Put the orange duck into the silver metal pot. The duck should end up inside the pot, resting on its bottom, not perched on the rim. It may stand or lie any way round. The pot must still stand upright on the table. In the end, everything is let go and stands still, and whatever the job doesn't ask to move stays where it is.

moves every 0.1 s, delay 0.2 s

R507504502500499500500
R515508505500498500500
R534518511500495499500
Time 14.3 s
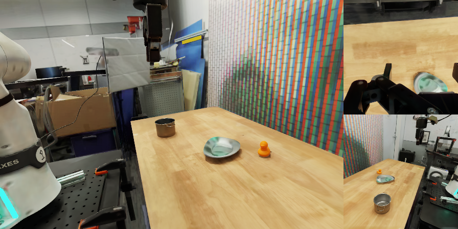C516 R488498360490600500480498598082e379407338

R552526517500491499500
R567535523500487500500
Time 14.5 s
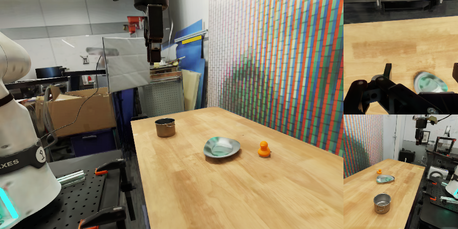C516 R488499360491600500480498598082e379407338

R576540526500485500500
R582544527500482501500
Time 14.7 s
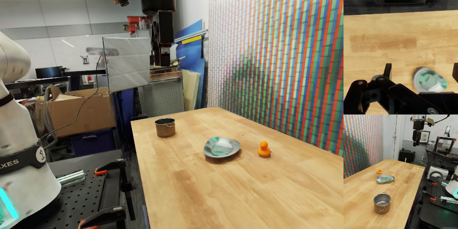C516 R495502362493600501476498597082e386405339

R584546527500481500500
R584547526500479500500
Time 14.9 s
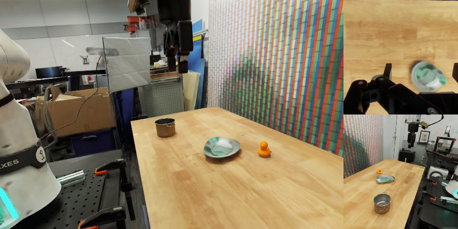C516 R504508366494600501470498595082e397403341

R583548526500478499500
R582550525500478499500
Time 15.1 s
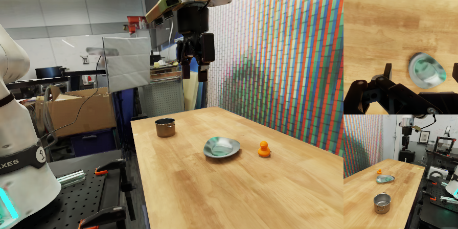C516 R515514369495600500462498592082e410403344

R581551525500477498500
R580554525500478498481
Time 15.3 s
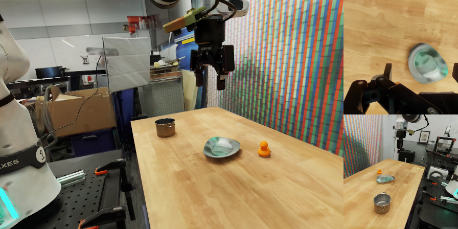C516 R525521372495600500453497588082e422405347

R579556525500478498481
R576560524499479498485
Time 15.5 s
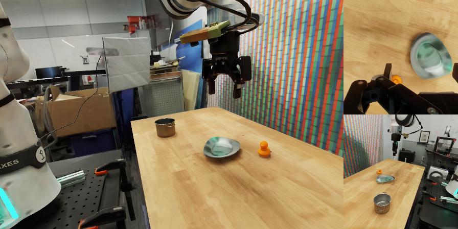C516 R535528375496600500444497583081e433409350

R574563523500480498494
R566562520500483497500
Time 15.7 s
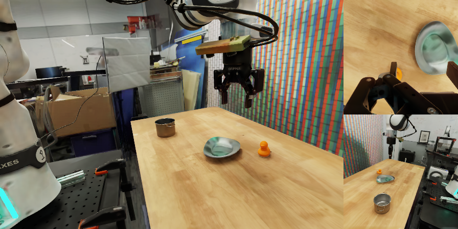C516 R545536378497600500436498577066e444415353

R559559517500485497500
R547547512500488498500
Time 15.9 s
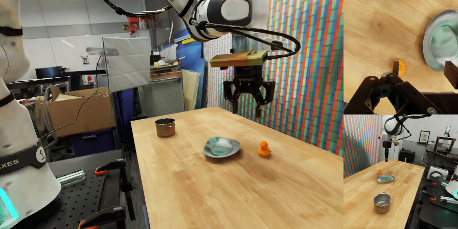C516 R553545381497600500429498571063e453422355

R537535508500491498500
R527519505500494498500
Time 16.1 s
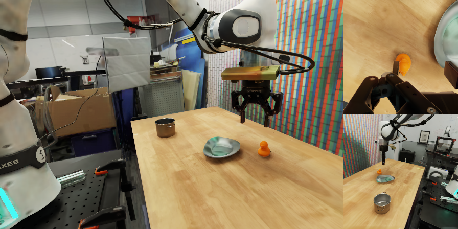C516 R560554383498600500425499566063e461429357

R519508503500495498500
R514501502500496498500
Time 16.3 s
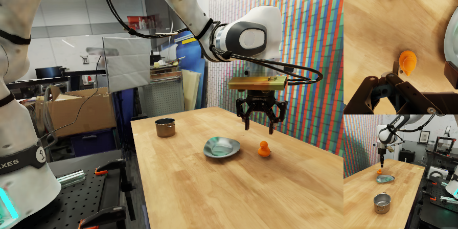C516 R564559385498600500423499564063e465434358

R511498501501497498500
R509498501
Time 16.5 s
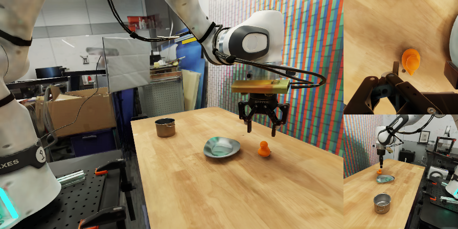C516 R565561385498600500422499563063e466435358

R508499500
R507500500
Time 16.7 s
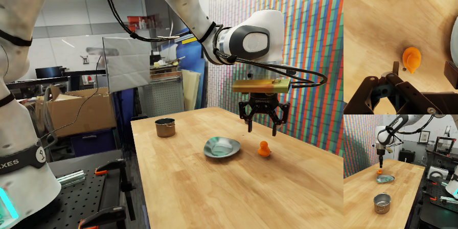C516 R566560385499600500422499562063e467436358

R505501500
R503502500
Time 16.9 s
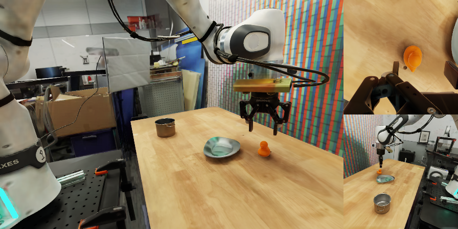C516 R567560385500600500421500562063e467436358

R502502501
hold
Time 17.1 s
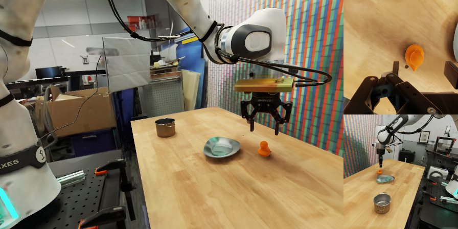C516 R567560385500600500421500561063e467436357

hold
hold
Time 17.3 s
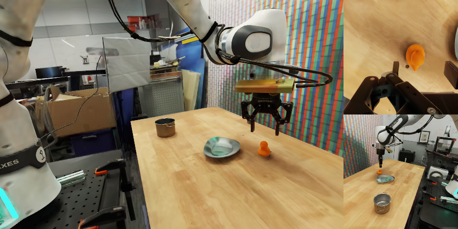C516 R568561385500600500421500561063e467436357

hold
hold
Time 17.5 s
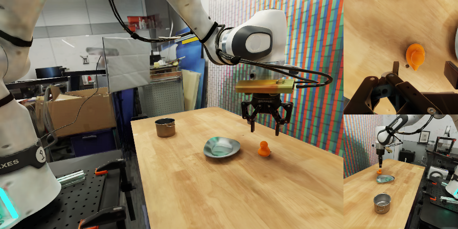C516 R568561385500600500421500561063e468437357

R499505500
R500510500
R500519501
R501526501499501500500
R501528501
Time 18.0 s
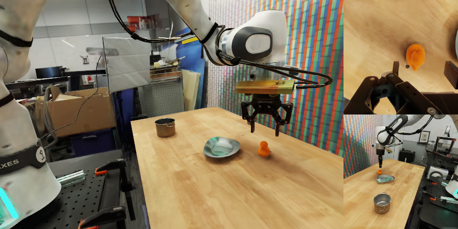C516 R568562385500600501421500561063e468437358

R502526502
R502519502
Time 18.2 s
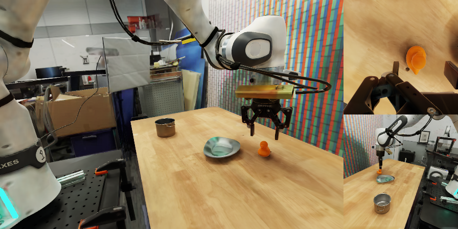C516 R568565385500600500420500561063e469439358

R502513502500502500500
R502507502
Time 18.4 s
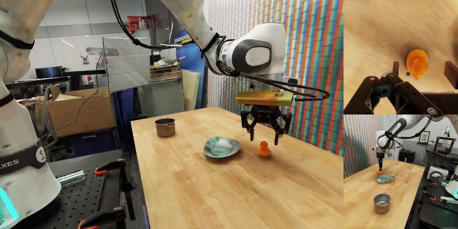C516 R568569385500600500420500560063e470441358

R502503502
R502501502500502500488
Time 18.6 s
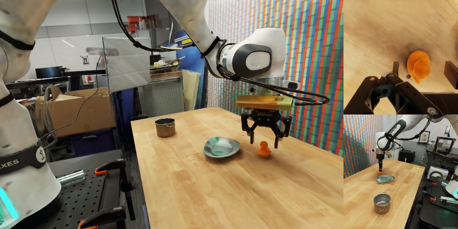C516 R568572385500600500420499560063e471442358

R501500502500502500488
R500500501500502500478
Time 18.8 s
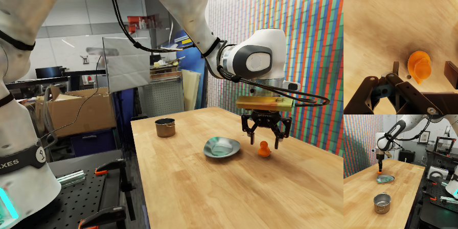C516 R568572385500600500420499560062e472443358

R500501501499502500487
R499501501499502500460
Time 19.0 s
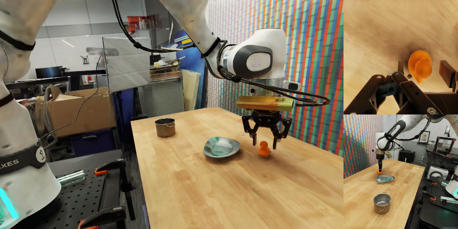C516 R568572385500600500420500560051e472443358

R500501501499502500460
R500500501499502500461
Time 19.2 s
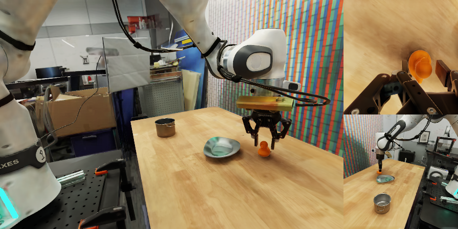C516 R568572385500600500421500561040e472443358

R500500501499501500469
R500500500499500500477
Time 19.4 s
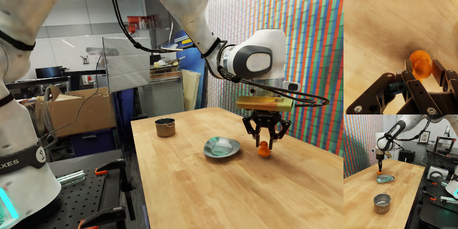C516 R568572386500600500421500561027e472443358

R500500498499500500477
R500500498500500500477
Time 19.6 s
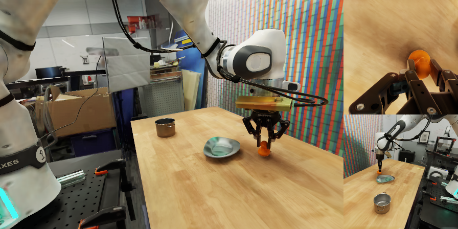C516 R568572386500600500422500562023e472443359

R500500498
hold
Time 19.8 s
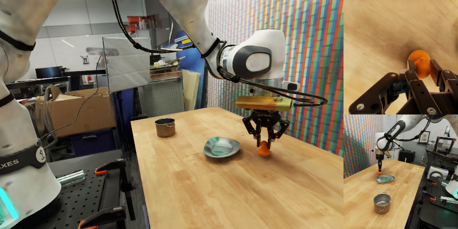C516 R568572386500600500421500562023e472443359

hold
hold
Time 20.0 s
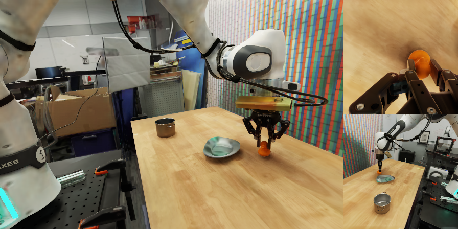C516 R569572386500600500422500562023e472443359

R496493502
R492487505
R484470511
R475453517
R461440524
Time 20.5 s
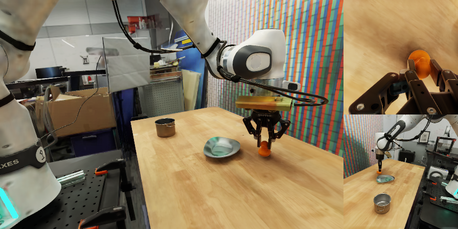C516 R569572386500600500422500562023e471443359

R449434528
R436442533
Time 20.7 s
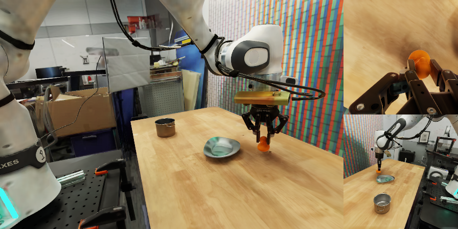C516 R568567389501600500421501562023e469440360

R428452535
R421466537
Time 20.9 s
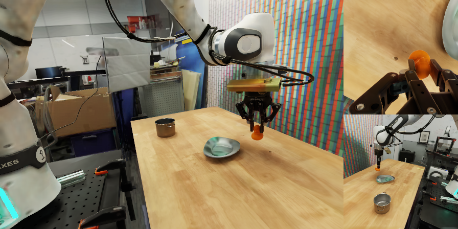C516 R564558394502600501421501562023e464434361

R419476537
R419483537
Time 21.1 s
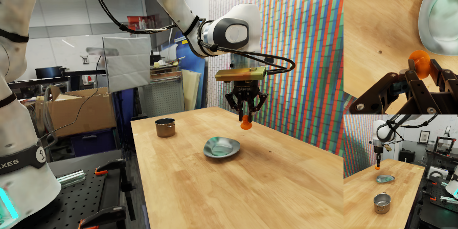C516 R556551401502600501421501562023e459428362

R422487537
R425490537
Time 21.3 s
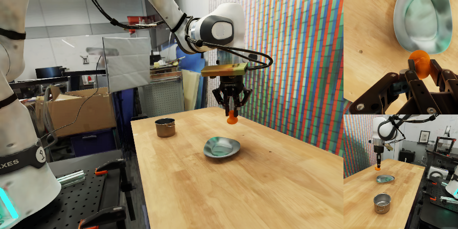C516 R546549408500600501421500562023e453423363

R427492537
R428494537
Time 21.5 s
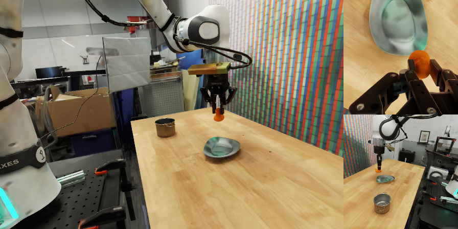C516 R536547415499600501422499562023e448420364

R429496536
R430497536
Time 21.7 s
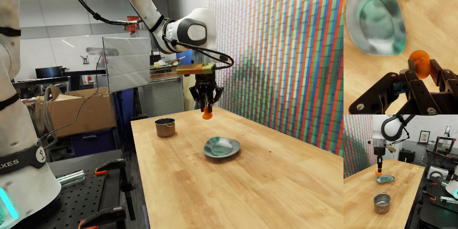C516 R526547423498600501422498562023e444418366

R431499536
R432500536
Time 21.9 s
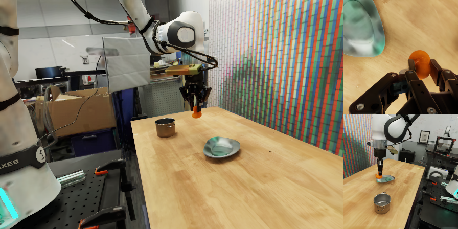C516 R516547430498600501422498562023e441416367

R433501536
R438502533
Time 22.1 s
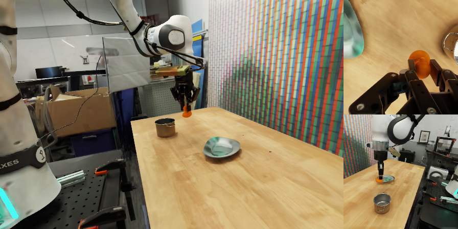C516 R507548437498600501422498562023e438415368

R443502530
R456501520
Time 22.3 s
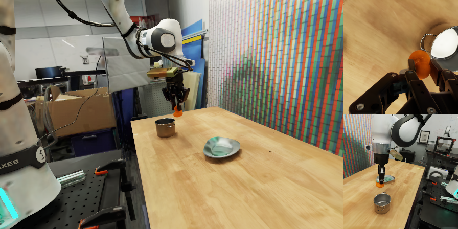C516 R497548444498600500422498562023e435415370

R467500513
R481499503
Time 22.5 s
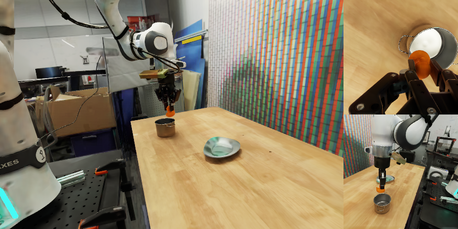C516 R489549450498600500422499562023e433415372

R490498497
R495498494
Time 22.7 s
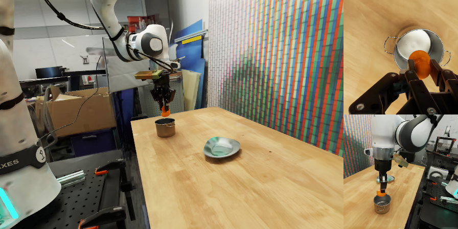C516 R485549453498600500422499562023e432415373

R496498494
R496498494
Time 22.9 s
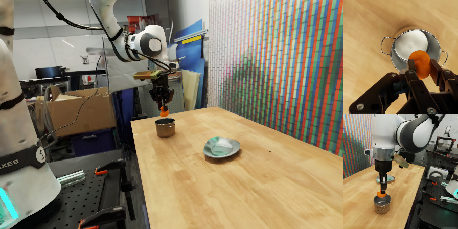C516 R484550453499600500422499562023e432415373

R496497494
R496497495
